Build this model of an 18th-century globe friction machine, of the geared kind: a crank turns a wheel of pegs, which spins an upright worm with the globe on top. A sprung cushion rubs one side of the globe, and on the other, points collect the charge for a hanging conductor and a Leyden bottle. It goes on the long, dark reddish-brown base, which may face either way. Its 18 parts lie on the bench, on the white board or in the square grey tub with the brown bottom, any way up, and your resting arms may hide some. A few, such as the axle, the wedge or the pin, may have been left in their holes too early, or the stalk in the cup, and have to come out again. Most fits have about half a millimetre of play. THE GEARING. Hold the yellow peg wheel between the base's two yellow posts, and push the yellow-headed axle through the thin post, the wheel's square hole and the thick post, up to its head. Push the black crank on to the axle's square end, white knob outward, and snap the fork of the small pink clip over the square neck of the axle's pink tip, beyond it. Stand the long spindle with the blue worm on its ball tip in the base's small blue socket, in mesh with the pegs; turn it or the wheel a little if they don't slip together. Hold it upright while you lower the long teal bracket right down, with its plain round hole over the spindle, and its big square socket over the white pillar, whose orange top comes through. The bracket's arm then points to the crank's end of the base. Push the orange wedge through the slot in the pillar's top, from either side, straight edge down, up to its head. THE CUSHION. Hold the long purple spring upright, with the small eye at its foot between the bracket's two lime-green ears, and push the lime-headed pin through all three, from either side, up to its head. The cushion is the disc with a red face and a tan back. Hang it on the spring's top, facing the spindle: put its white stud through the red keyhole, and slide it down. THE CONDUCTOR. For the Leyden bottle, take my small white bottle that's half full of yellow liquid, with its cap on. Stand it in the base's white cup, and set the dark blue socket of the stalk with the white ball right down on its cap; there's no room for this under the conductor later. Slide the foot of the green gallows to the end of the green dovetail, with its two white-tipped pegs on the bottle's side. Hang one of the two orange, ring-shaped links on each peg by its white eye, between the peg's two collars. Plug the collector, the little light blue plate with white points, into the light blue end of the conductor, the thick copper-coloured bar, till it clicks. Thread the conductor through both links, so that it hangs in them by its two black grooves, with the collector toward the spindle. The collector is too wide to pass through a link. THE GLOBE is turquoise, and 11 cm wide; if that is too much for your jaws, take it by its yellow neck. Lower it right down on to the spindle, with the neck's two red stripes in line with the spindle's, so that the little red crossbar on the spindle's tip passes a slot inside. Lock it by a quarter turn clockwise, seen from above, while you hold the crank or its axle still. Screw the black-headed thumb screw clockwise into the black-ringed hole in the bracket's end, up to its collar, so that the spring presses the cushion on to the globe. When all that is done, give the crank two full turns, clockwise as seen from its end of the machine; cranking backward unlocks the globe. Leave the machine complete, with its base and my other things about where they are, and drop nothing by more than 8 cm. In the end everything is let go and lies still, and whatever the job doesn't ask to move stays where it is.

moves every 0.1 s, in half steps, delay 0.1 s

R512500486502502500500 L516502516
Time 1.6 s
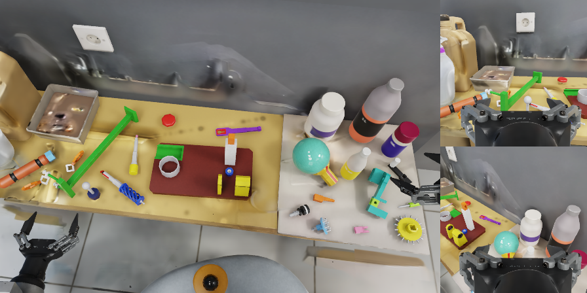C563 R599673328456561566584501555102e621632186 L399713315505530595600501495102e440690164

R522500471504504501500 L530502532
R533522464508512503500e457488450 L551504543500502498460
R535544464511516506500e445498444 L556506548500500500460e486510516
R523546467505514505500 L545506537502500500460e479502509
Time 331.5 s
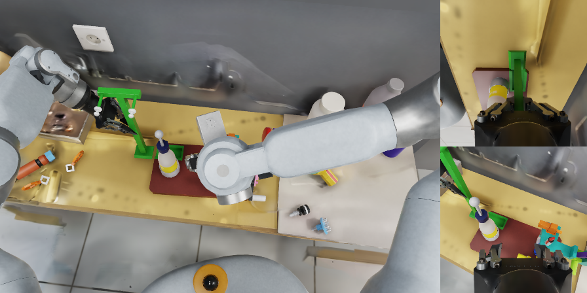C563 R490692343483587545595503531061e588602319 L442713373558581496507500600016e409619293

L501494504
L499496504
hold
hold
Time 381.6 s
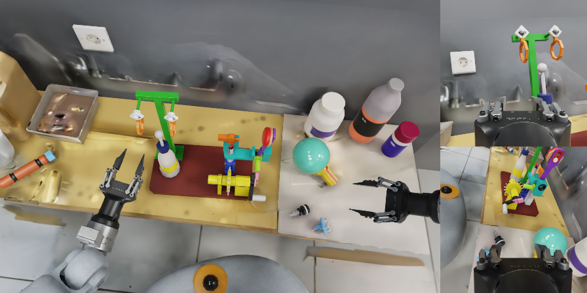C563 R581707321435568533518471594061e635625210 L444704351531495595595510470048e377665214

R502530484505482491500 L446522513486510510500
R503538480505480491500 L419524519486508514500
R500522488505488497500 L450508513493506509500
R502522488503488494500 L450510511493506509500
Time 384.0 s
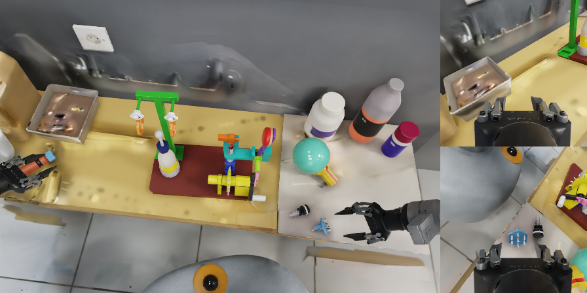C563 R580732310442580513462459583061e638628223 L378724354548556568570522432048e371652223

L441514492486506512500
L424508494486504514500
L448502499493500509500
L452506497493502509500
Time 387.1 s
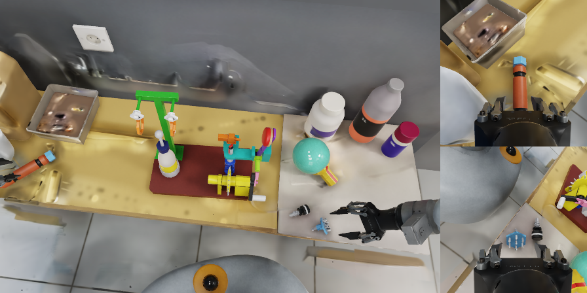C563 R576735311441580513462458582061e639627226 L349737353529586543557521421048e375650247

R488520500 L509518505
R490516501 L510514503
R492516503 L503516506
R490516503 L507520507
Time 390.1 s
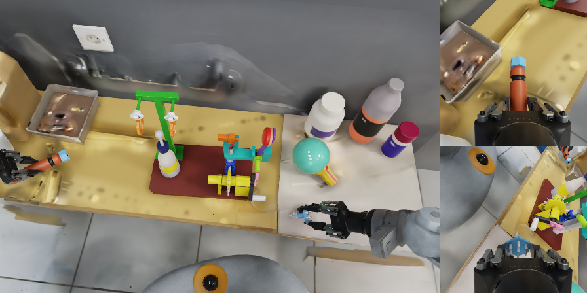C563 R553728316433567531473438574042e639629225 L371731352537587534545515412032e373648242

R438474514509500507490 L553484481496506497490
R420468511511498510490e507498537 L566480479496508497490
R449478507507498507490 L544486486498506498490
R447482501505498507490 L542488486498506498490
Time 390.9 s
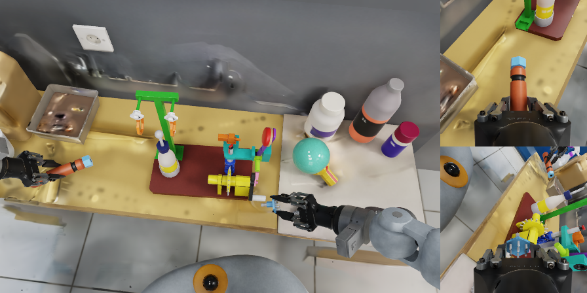C563 R532721321429558539478429567042e640628239 L390725345542587527539510408032e370645236

R438476514507498507490 L549480481496506497490
R424472512507494507490 L566476479496508497490
R451482501503494505490 L542482490
R454486500504492503490 L540480487498504498490
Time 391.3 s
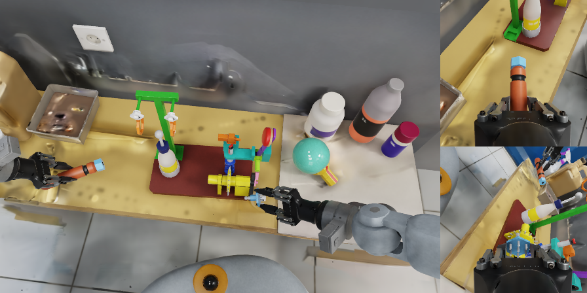C563 R522717325426554540480425564042e638622258 L400722342544587523535507407032e370644234

R440478512503496506490 L549476483498504498490
R424478508503490505490 L565472481499508496490
R452486499501494504490 L540480489
R451484501503494506490 L538480489498504498490
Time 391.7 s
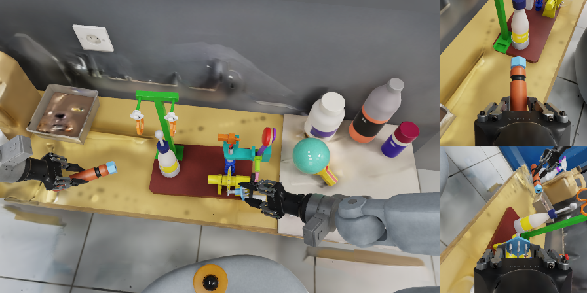C563 R511713328423550540481423561042e631613279 L410718339546586520532505405032e369643233

R440478510503494506490 L549474483496504497490
R427472514503492506490 L565468481499508496490
R454480510503496506490 L540480489
R454482510503494506490 L538480487498504498490
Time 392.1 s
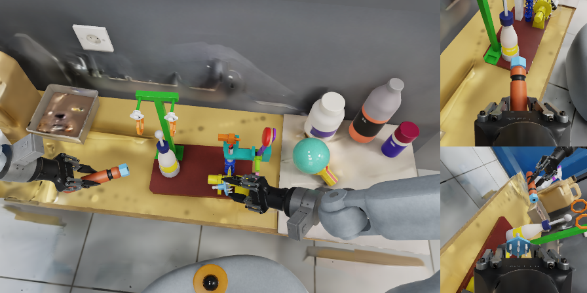C563 R500710330420546538482421558042e624612291 L420714335548586517529502404032e369643233

R443478514501492506490 L549476483496506497490
R429468516503490508490 L565470481497510495490
R454480510503494506490 L542480490498506498490
R459484506501494506490 L538482491498504498490
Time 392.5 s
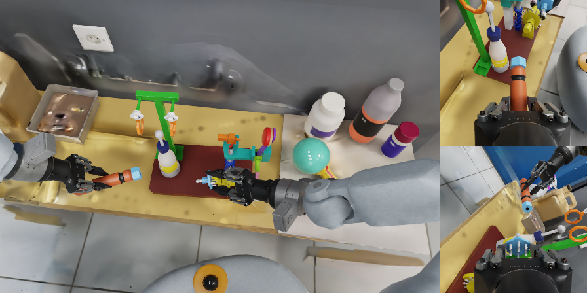C563 R490706333416542535482419556042e618612299 L429710332550585512525499403032e369643234

R454482508499492506490e479508523 L540482489497506495490
R453478508501492506490 L546480488499508496490
R461482507501494506490 L536484491498504498490e499484510
R473488502 L523488495e497480508
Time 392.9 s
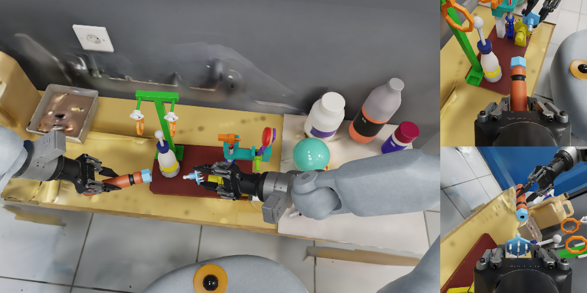C563 R482703335413540531482418555042e614613303 L436706330553585509522497402032e370643236

R477492503499496504490 L513494494498504500490
R478494499499496504490 L513494494
R480492499499496504490 L519494495498504498490
R482492498499496504490 L519494497
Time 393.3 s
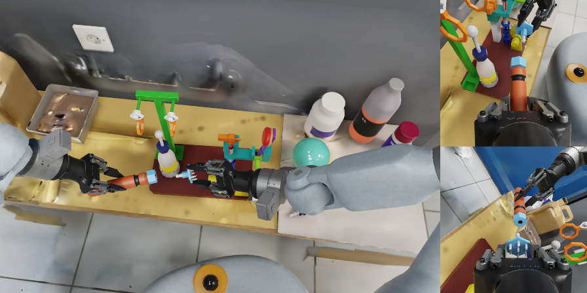C563 R478702335412538528482418554042e611613306 L440705328553584507520495402032e370640237

R484494500 L514496498498502498490
R486494500499496504490 L510496497e497484506
R486494500 L510496497498502498490e497480506
R488494502499498504490 L506498497
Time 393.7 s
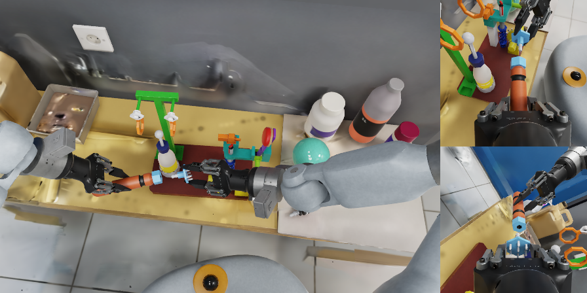C563 R475702335411537526482418554042e609613307 L443704328555584505518494402032e370639239

R486494498 L506498497500502498490
R492496499 L504498499
R494496497
R496496499
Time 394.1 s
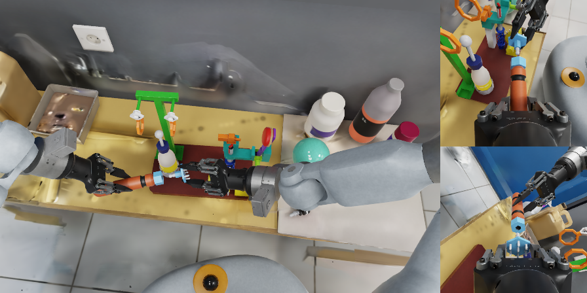C563 R474701335410536525482417554042e608614308 L443704327555583504517494402032e370638239

R496496499
R496494499
R496494497
R498496498
R498498498
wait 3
R494500497508498501490
R490500497512498504490
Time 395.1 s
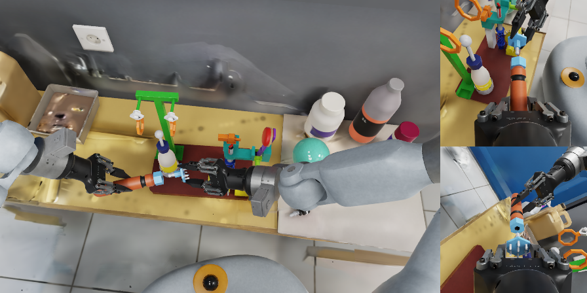C563 R473701335410535525483417553042e608614309 L443704327555583504517494402032e370638239

R492504497512498504490
R494506499512500502490
R492506501512500502490
R490502497514498502490
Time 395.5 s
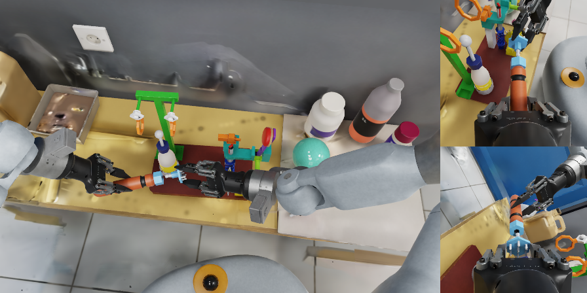C563 R471700334409530527485412545042e606616310 L443704327555583504517494402032e370638239

R496504501508500501490
R500504502
R501504504e493494505
R501502504e493494505
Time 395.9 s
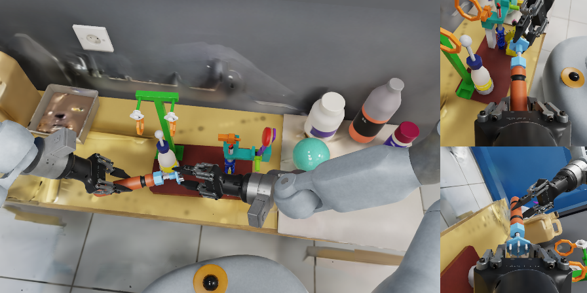C563 R470701334408527528486410541042e605618311 L443704327555583504517494402032e370638239

R501504504
R503502505
hold
hold
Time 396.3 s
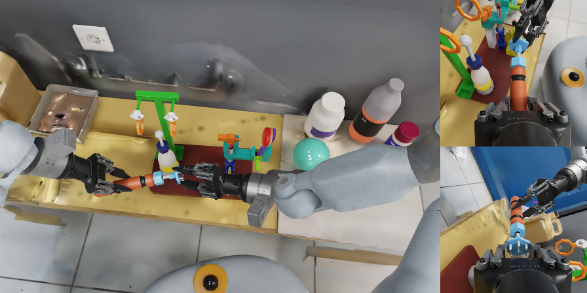C563 R471701334408528528485410541042e604617312 L443704327555583504517494402032e370638239

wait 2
R498500502
R496500501502502498490
R492500499
R487498492
R487498492
R487498494
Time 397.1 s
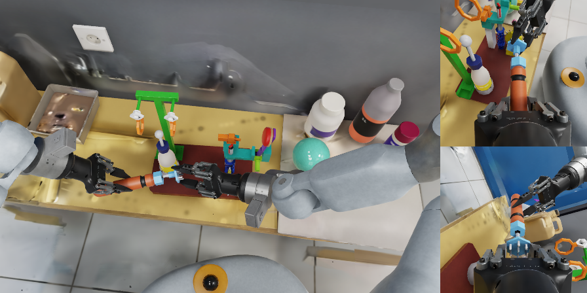C563 R470701335409528530485409540042e603617312 L443704327555583504517494402032e369638239

R483498492e478494515
R479498489e475494517 L504500499
R479498489 L506498497
R484496488 L510496497
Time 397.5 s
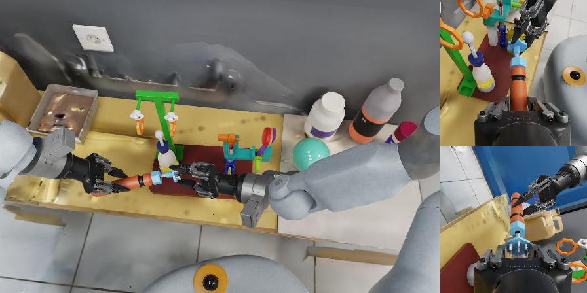C563 R468702335409529531485410540042e600617314 L442704328554584505518494402032e369638239

R482494485 L513496496
R480494485 L515496496
R476494483 L515496496
R476494483498494502490e476494513 L517494494
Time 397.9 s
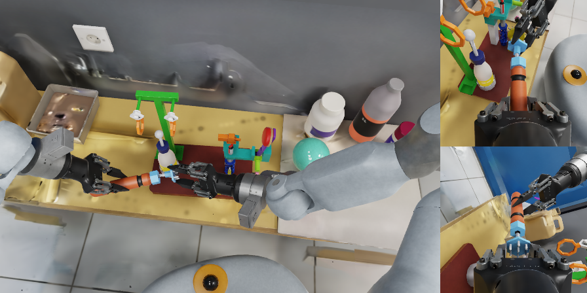C563 R467702336410529532485410540042e599617315 L441705328554584505519494402032e369638238

R476492481498494502490e478492513 L521494495
R481490479500494502490 L523492493
R483490479499494504490 L525492493499506496490
R483490477499494504490 L525492493499506496490
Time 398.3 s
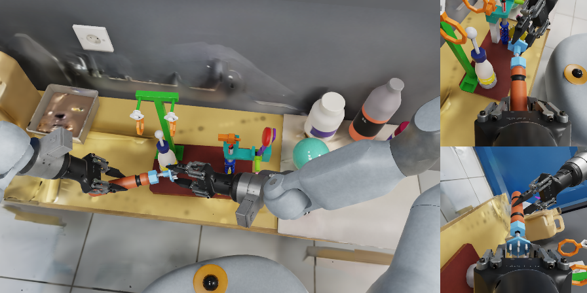C563 R466703336410529532485410540042e597616316 L440705328553584506519494402032e369638238

R485490480500494502490 L527492494501506496490
R485490480500494502490 L527492494501504496490
R485492480500494502490 L527492494501506496490
R483490477497494504490 L525492493501506496490
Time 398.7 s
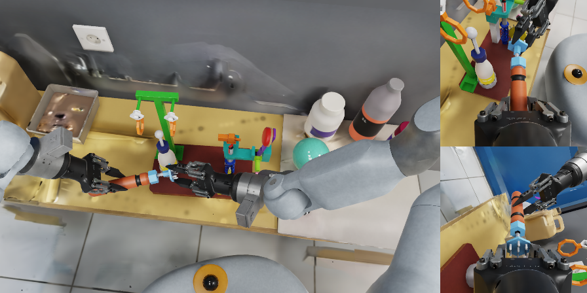C563 R466703336410529532485410540042e597616316 L440705328553584506520494402032e369638238

R483490477497494504490 L525492493501506496490
R483490477497494504490 L525492493501506496490
R483490477499494504490 L525492493501506496490
R483490477499494504490 L525492493501506496490
R483490477498494502490 L525492493501506496490
R483490479498494502490 L525492493501506496490
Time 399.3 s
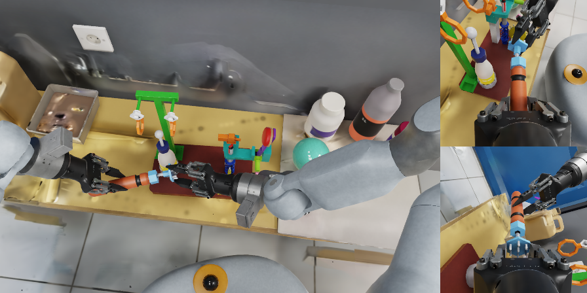C563 R466703336410529532485410540042e597616316 L440705328553584505520494402032e369638238

R483490479499494504490 L525492493501506496490
R483490477499494504490 L525492493501506496490
R483490477498494502490 L525492493501506496490
R483490477498494502490 L525492493501506496490
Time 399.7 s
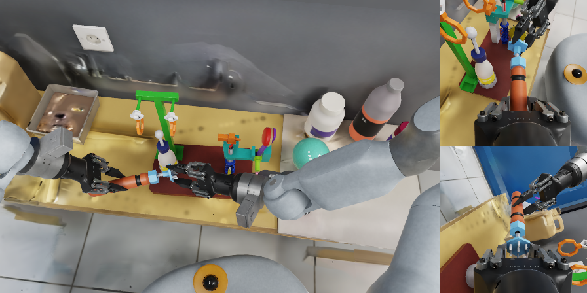C563 R466703336410529532485410540042e597616316 L440705328553584505520494402032e369638238

R483490477499494504490 L525492493501506496490
R483490477499494504490 L525492493501506496490
R483490479497494504490 L525492493501506496490
R483490479498494502490 L525492493501506496490
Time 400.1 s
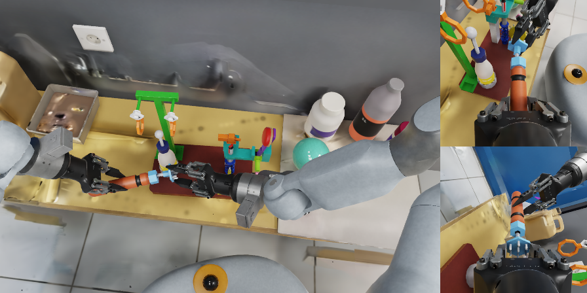C563 R466703336410529532485410540042e597616316 L440705328553584505520494402032e369638238

R483490479500494502490 L525492493501506496490
R483490479499494504490 L525492493501506496490
R485490478499494504490 L527492494501506496490
R485490478497494504490 L527492494499506496490
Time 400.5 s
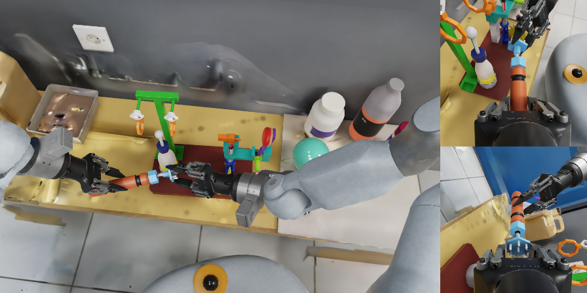C563 R466703336410529532485410540042e597616316 L440705328553584506520494402032e369638238

R483490477498494502490 L525492493499506496490
R485490480 L527492494501506496490
R485488480 L527492494501506496490
R485488480499496504490 L527492494501506496490
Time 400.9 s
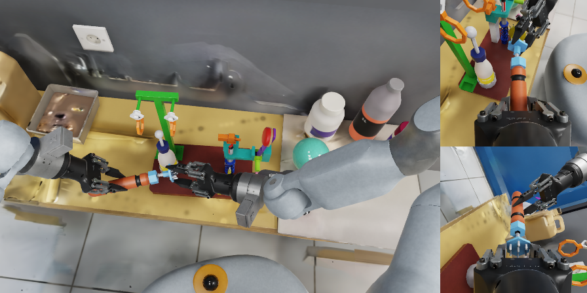C563 R466703336410530531484410540042e597616316 L440705328553584505520494402032e369638239

R485490478499496504490 L527492494501506496490
R483490479499494504490 L525492493501506496490
R483488479497494504490 L525492493501506496490
R483488479497494504490 L525492493501506496490
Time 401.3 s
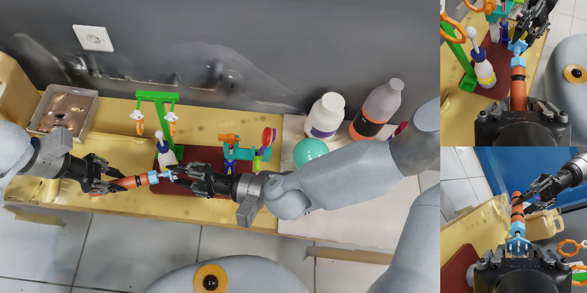C563 R466703336410529532485410540042e597616316 L440705328553584505519494402032e369638239

R483488479500494502490 L525492493501506496490
R483488479500494502490 L525492493501506496490
R483488479499494504490 L525492493501506496490
R485490480497494504490 L525492493501506496490
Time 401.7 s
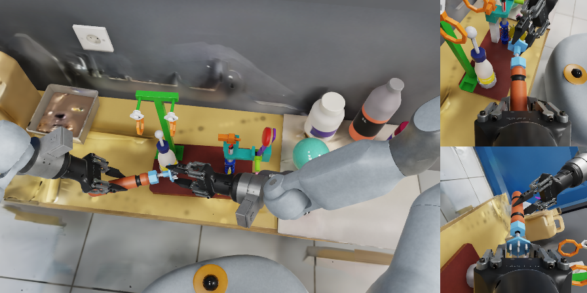C563 R466703336410529532484410540042e597616316 L440705328553584505520494402032e369638239

R483490479497494504490 L525492493501506496490
R483488479499494504490 L525492493501506496490
R485488480500494502490 L527492494501506496490
R488490482 L525492493501506496490
R492492487500496502490 L525492493501506496490
